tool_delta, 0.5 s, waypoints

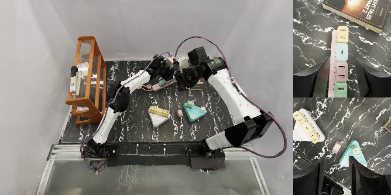R 180 599 420, -34 86 38, 78 3 63, 42. L 148 734 620, 76 48 43, 51 -5 -86, 45. Camera 845, -2 86 51, 100 3 0

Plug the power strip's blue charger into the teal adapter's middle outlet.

R568513497493535478501 L507508517496505507501
